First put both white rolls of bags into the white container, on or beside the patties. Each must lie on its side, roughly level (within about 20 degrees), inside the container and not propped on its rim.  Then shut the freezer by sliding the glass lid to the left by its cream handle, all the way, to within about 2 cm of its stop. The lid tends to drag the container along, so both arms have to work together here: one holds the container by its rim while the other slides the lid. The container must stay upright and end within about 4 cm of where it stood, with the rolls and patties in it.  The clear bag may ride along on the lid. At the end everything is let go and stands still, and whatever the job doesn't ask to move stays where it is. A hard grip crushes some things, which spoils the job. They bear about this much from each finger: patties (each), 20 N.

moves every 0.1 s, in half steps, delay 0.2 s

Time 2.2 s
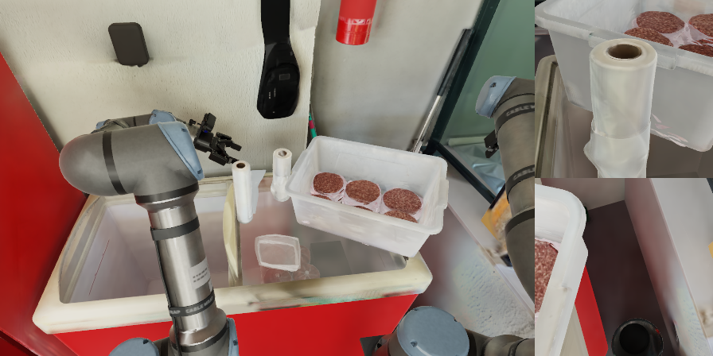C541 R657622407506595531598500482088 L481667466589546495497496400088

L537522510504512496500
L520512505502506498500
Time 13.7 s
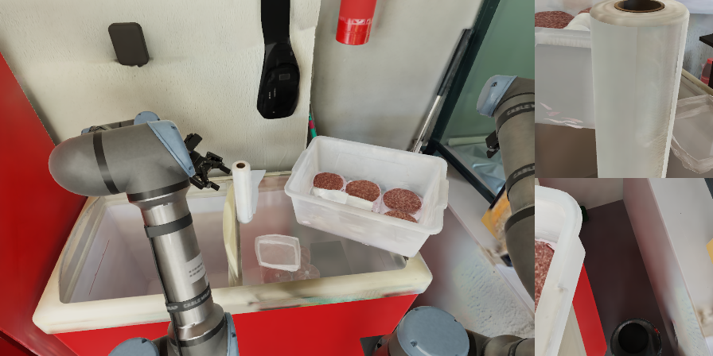C541 R657623407506595530598500482088 L470674439586542471468500405088

L559526480
L539516486500500500460
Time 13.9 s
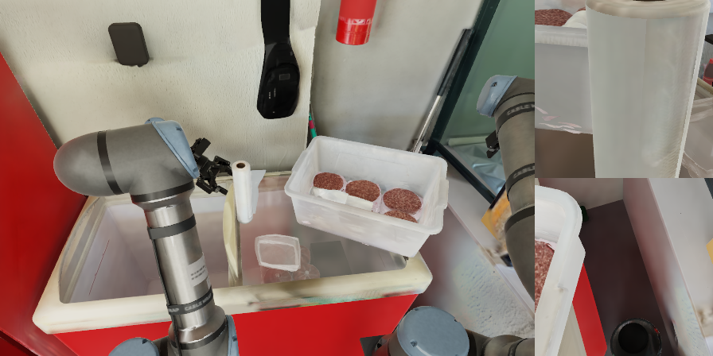C541 R657623407506595530598500482088 L475676437586542471468500405088

L523508491500500500460
L514504495500500500460
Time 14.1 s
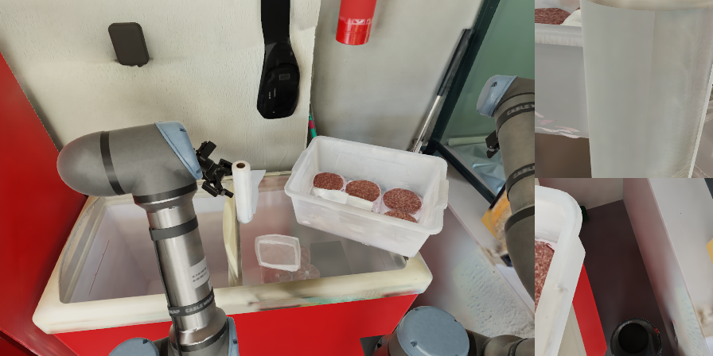C541 R657623407506595530598500482088 L479679436586542471468500405088

L508500497
L504500496500502500460
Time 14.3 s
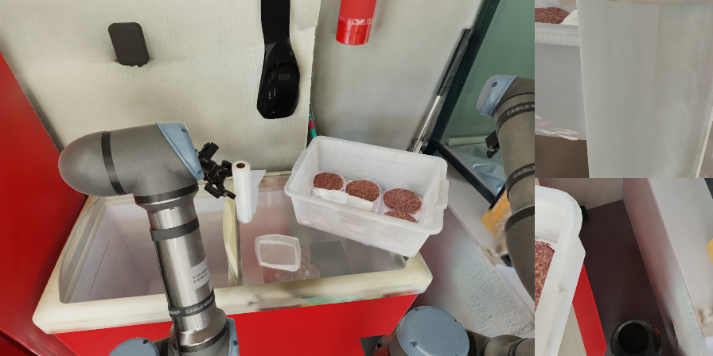C541 R657623407506595530598500482088 L480679436586542471469500405083

L502498498500502500460
L502498498500502500460
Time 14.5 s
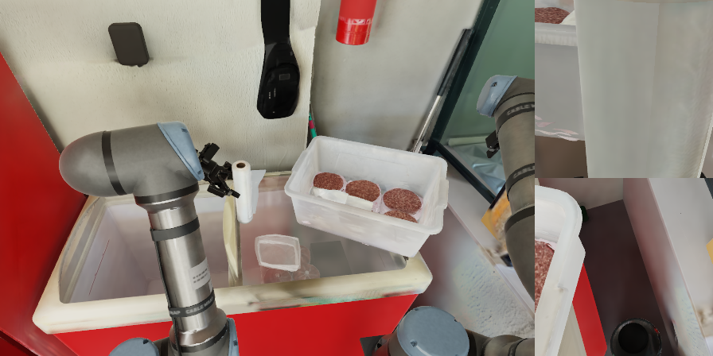C541 R657623407506595530598500482088 L481679436586542471469500405060

L502498498500500500460
L500500500502500500460
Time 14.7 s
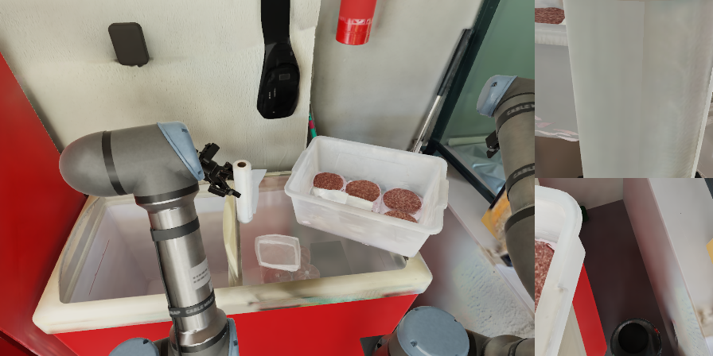C541 R657623407506595530598500482088 L481679435586542471468500405058

hold
hold
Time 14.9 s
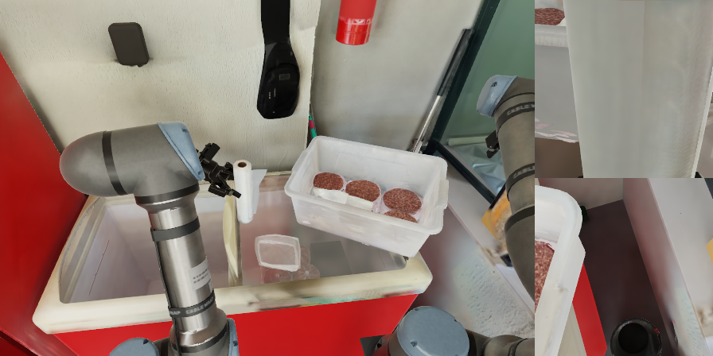C541 R657623407506595530598500482088 L481679435586542471468500405058

hold
hold
hold
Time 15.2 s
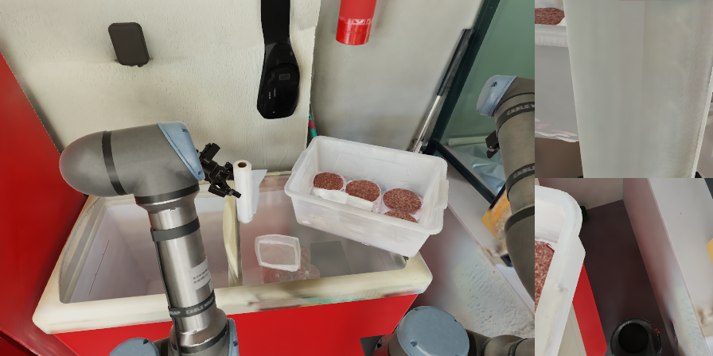C541 R657623407506595530598500482088 L481679435586542471468500405058

hold
L502488500
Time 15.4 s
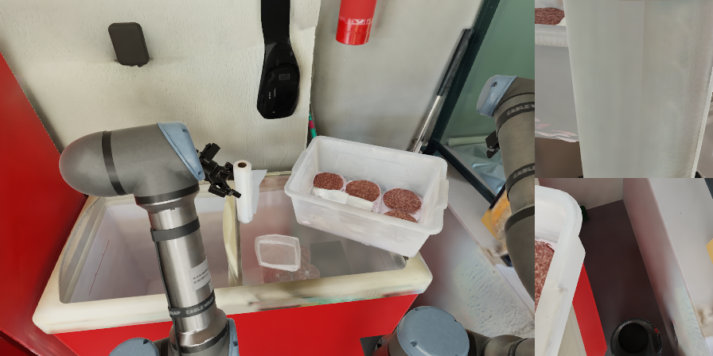C541 R657623407506595530598500482088 L481679435586542471468500405058

L504476500500500502490
L520452501505498510490
L534430504509498519490
L564404506518496531490
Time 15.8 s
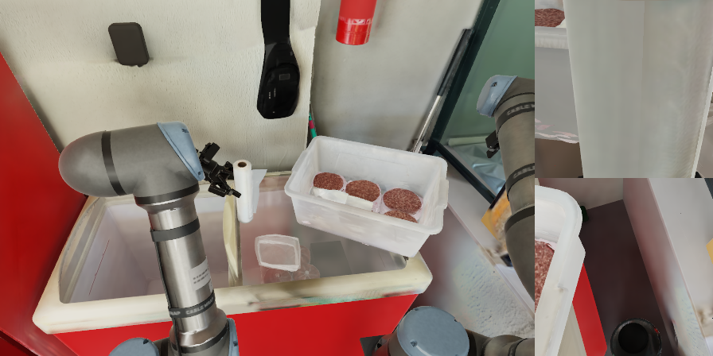C541 R657623407506595530598500482088 L481678435586542471468501405058

L590384508525494544490
L620372510535492556490
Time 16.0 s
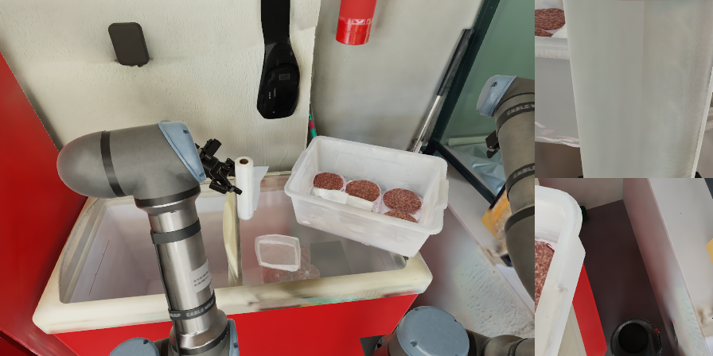C541 R657623407506595530598500482088 L484673436584547473469501405058

L644366511542490567490
L666372512547488575490
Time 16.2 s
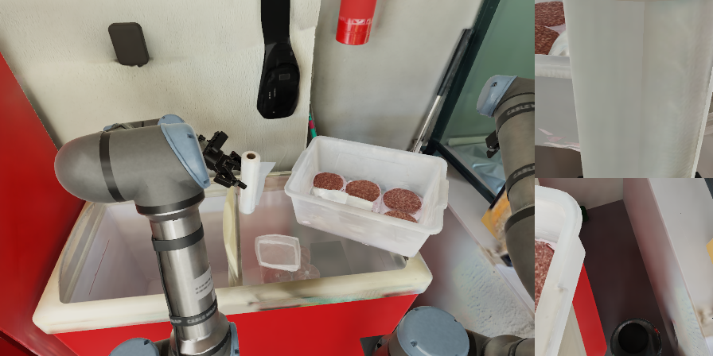C541 R657623407506595530598500482088 L488668436581554476469503405058

L680380513553486580490
L692398512555484582490
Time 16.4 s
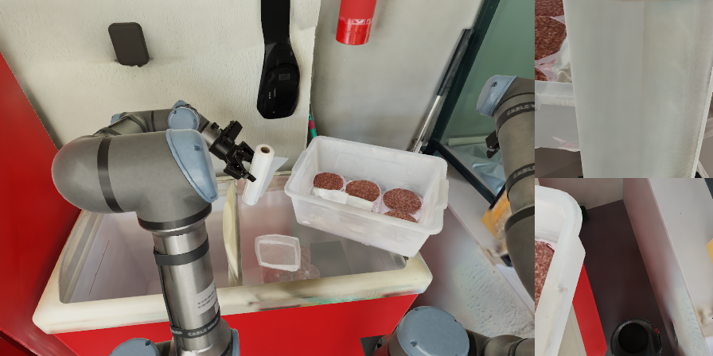C541 R657623407506595530598500482088 L498658437570569483470507405058

L702410513557484584490
L712426511559484584490
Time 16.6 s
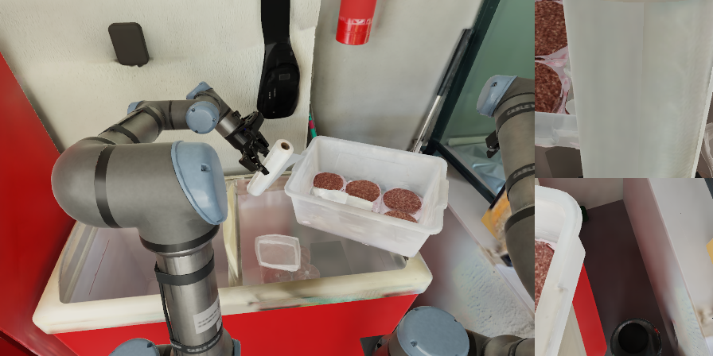C541 R657623407506595530598500482088 L509652437557582492470512405058

L718438510559484584490
L720456510557486580490
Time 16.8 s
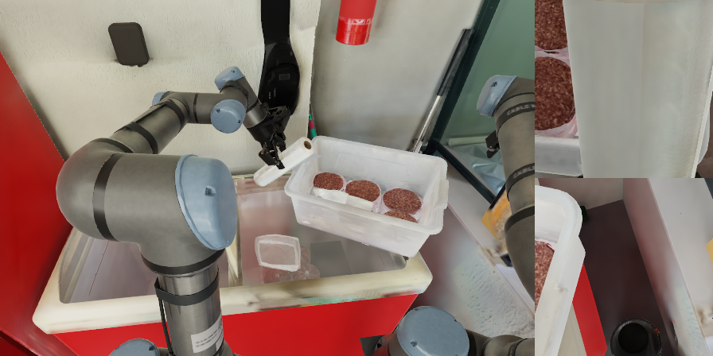C541 R657623407506595530598500482088 L521648438541591504470517406058

L720470510555486578490
L707500515550488567490
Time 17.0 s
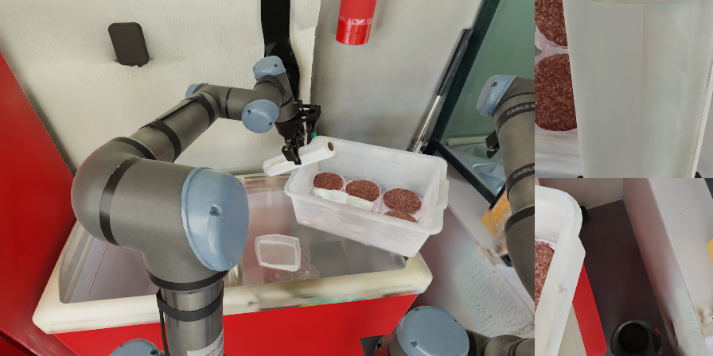C541 R657623407506595530598500482088 L534644439524596516469523408058

L697526520544490559490
L677570529533492544490
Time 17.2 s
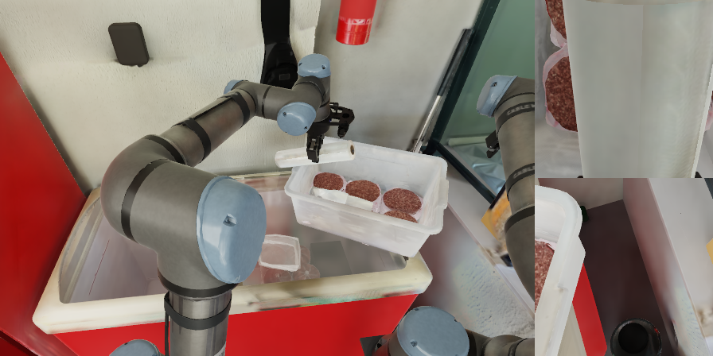C541 R657623407506595530598500482088 L544643439512596524468526409058

L658606538524494534490
L639640547515496521490
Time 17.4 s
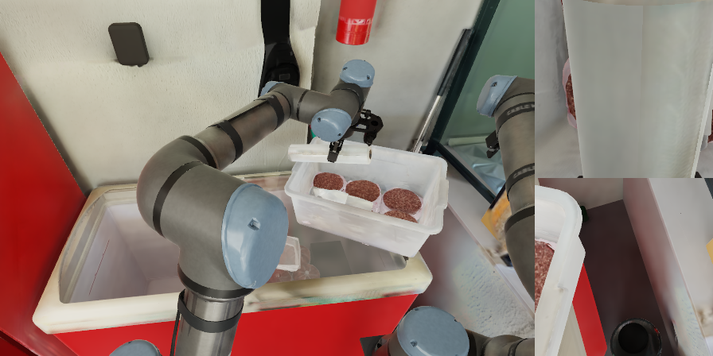C541 R657623407506595530598500482088 L558645441496594535466532412058

L627664552509498513490
L609670553506500506490
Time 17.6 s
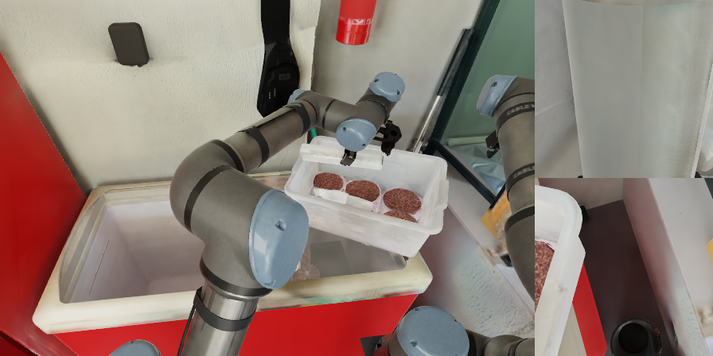C541 R657623407506595530598500482088 L565650443491592538465533412058

L595668550
L576646541
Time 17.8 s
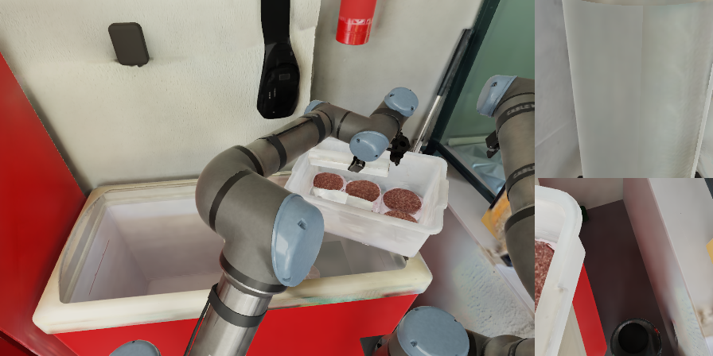C541 R657623407506595530598500482088 L575662447488591540464534413058

L560624532
L541590523
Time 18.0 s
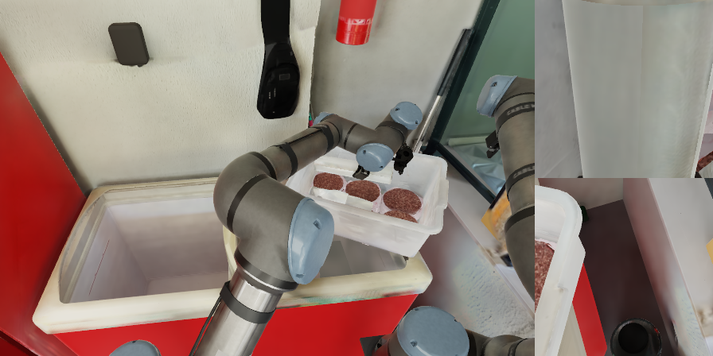C541 R657623407506595530598500482088 L579669449487590541464534413058

L525564514
L515540509
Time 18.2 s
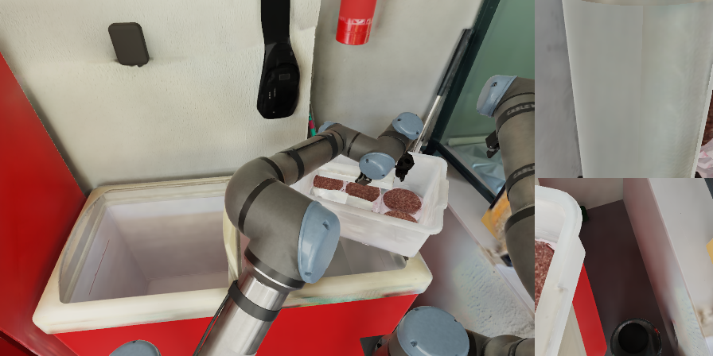C541 R657623407506595530598500482088 L583677451487590541464534413058

L508524504
L506512502
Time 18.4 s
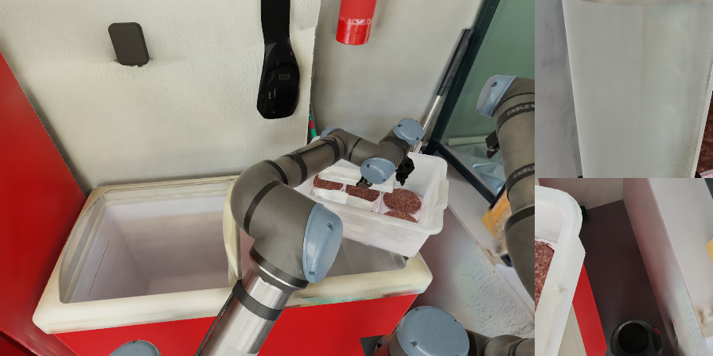C541 R657623407506595530598500482088 L585682452487590541464534413058

L504508500
L502506500
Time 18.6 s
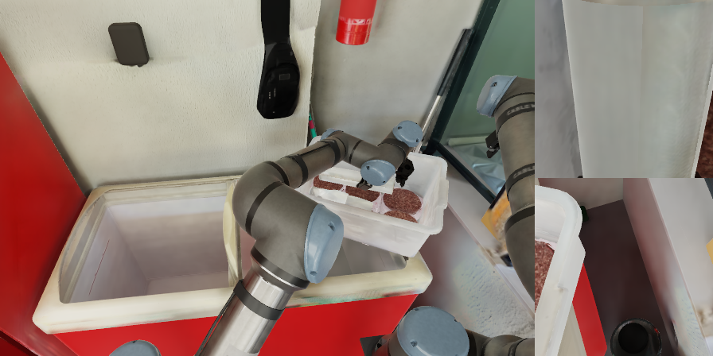C541 R657623407506595530598500482088 L585683452487590541464534413058

L502504500
hold
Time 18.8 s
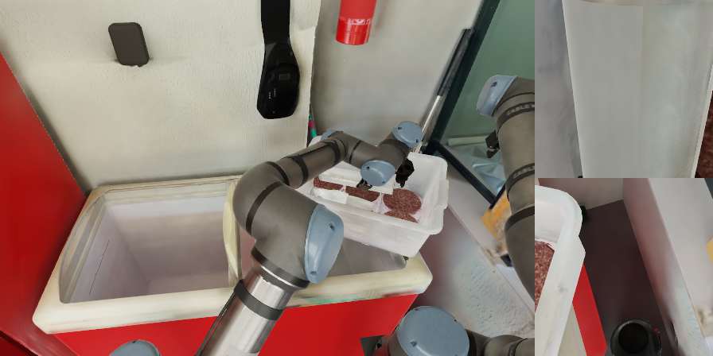C541 R657623407506595530598500482088 L585683452487590541464534413058

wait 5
L500500500498500500530
L500500500498500500530
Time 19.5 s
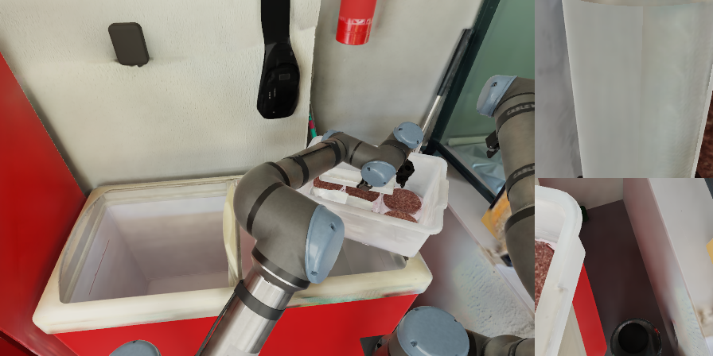C541 R657623407506595530598500482088 L585683452487590541464534413058

L500498498498500500530
L498498498500500500530
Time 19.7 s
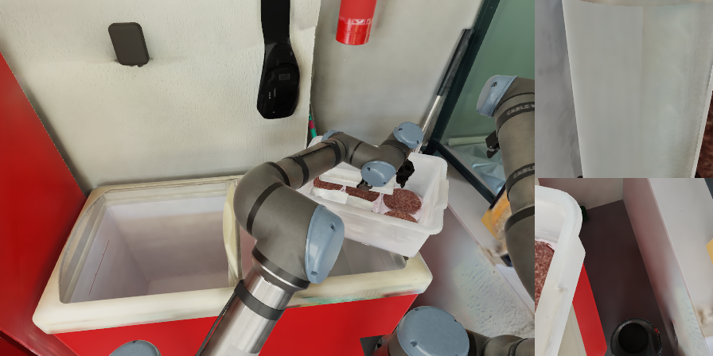C541 R657623407506595530598500482088 L585683452487590541464534413058

L494488496500498500529
L490476495500498500512
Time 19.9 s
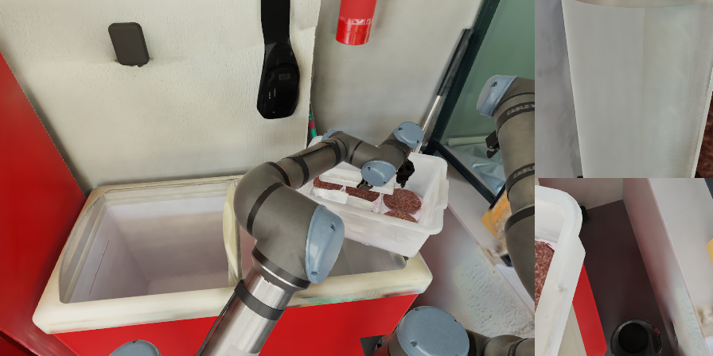C541 R657623407506595530598500482088 L585683452487591541463534413075

L473454490498496498500
L457434487496494498500
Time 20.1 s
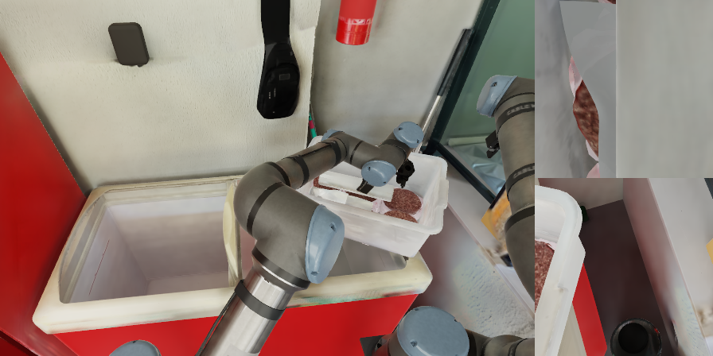C541 R657623407506595530598500482088 L585683452487591540464534413088

L425416481490488495500
L399404476486482493500
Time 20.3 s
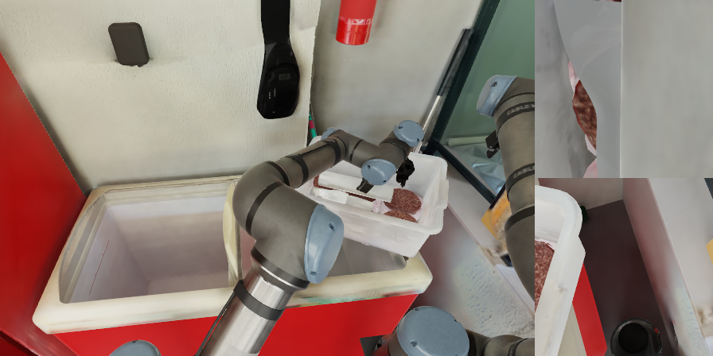C541 R657623407506595530598500482088 L584681452487591540464533413087

L368404472481476489500
L342410468477472487500
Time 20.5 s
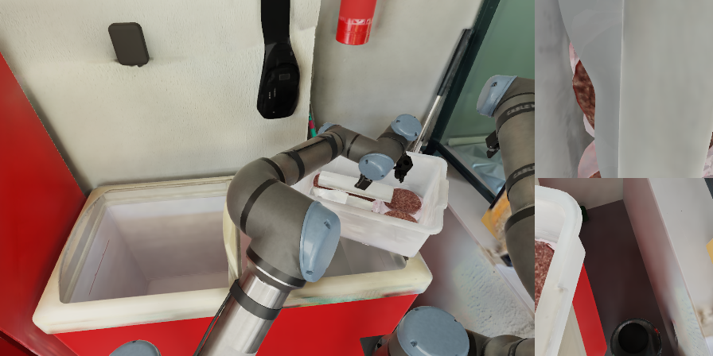C541 R657623407506595530598500482088 L581677451487591538466532412087

L322424461477470487500
L308436456475468486500
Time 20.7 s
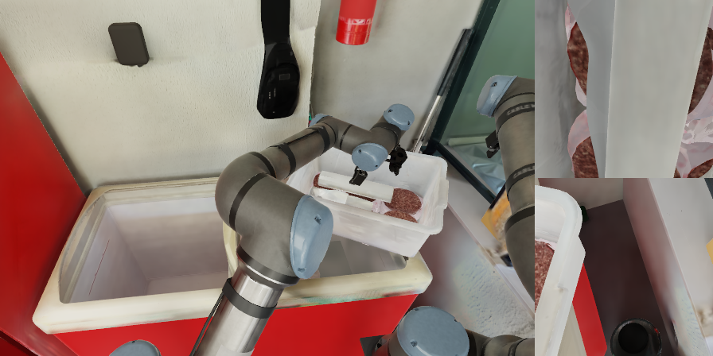C541 R657623407506595530598500482088 L573671449487593534471529409088

L301448451475468486460
L295456447475468486460
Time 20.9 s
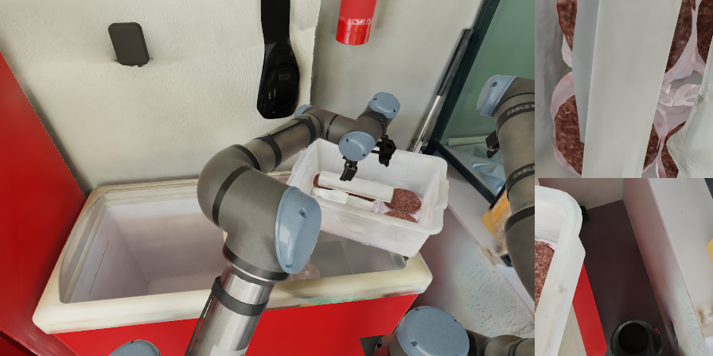C541 R657623407506595530598500482088 L560666447488596527479524405088

R498504506498502500500 L295464445477470487460
R495508512496502502500 L295470443477470489490
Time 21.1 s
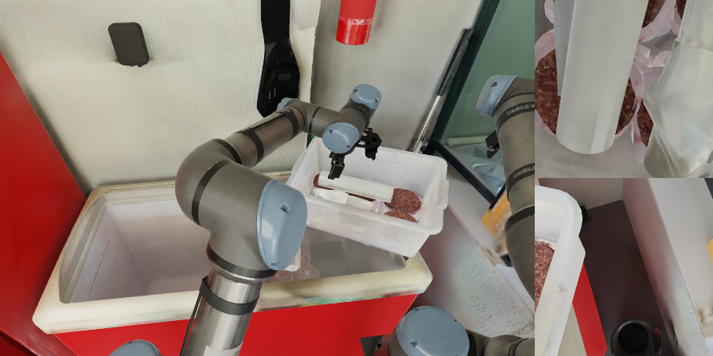C541 R657623407506595530598500482088 L548663444489597521486519403088

R486516527492506503495 L301490445479474489460
R479524541488510505495 L307508448481476491460
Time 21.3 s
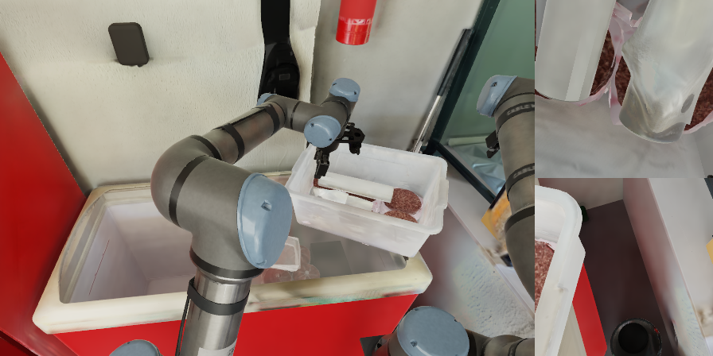C541 R657623407506595530598500481088 L539661441490598516491516402070

R470536562484516507489 L317540452485480491460
R461544578478520507489 L324568457486482493460
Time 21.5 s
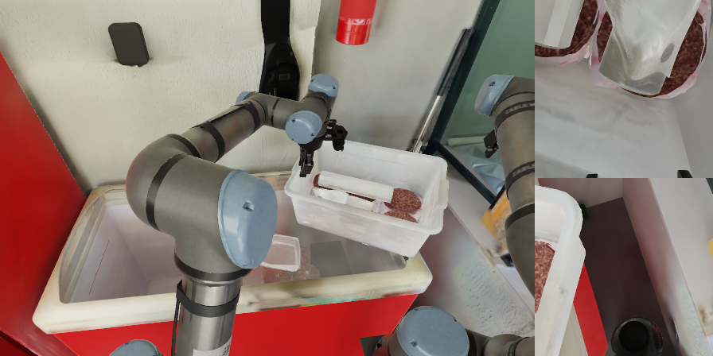C541 R657624409505596528598500480088 L523660437492599510499510400048

R454552591473522508487 L334598461490486493460
R450558601471524508488 L340620464492488496471
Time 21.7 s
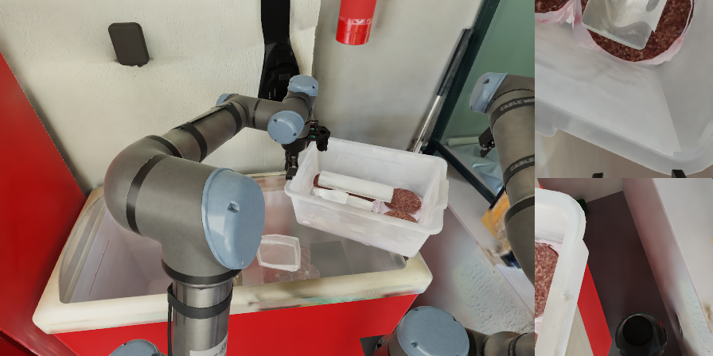C541 R655625412505597526597501478083 L515662435493600507502507400035

R447560603471526508487 L348632466492490496486
R447562605471526508488 L352638469494492496492
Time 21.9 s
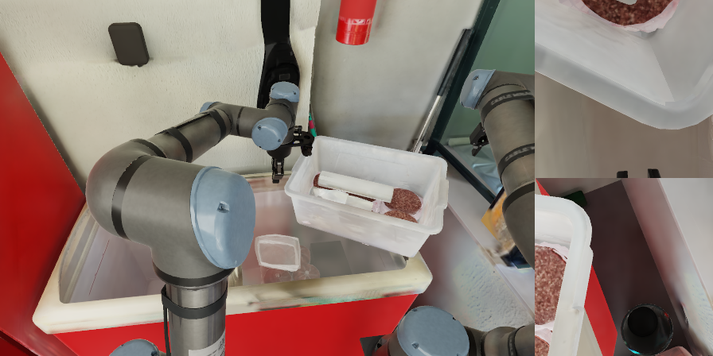C541 R652629418504598519596501472077 L503669433494600504506504400008

R452556595473524508489 L367628474494494496500
R457550585475520508490 L381614476496494498500
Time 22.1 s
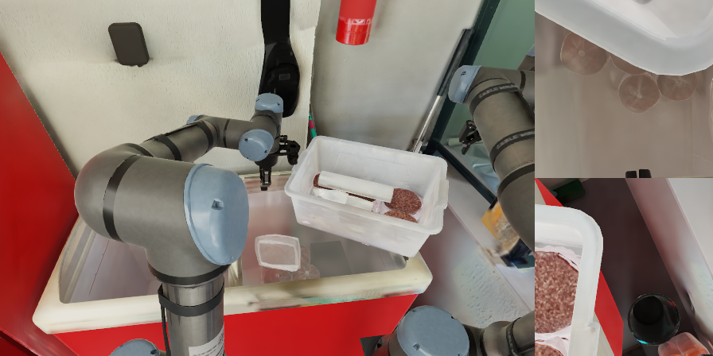C541 R649633425503599513594501467071 L493678431495600502508502400001

R466540566480516507494 L407590480
R473530550484512505495 L429568485
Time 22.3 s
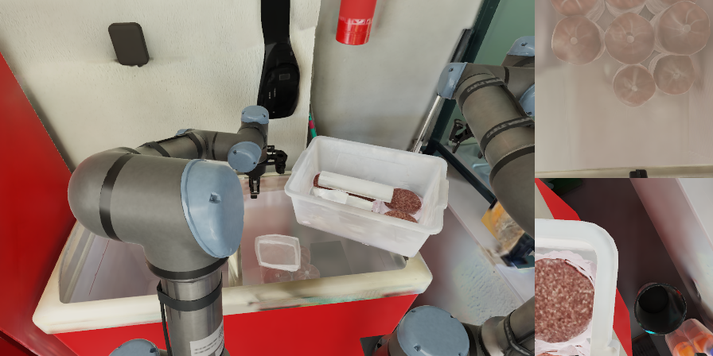C541 R647635429502600508593501463065 L487684430496600501509501400000

R482520533490508503500 L455546489
R489512521494506502500 L472528492
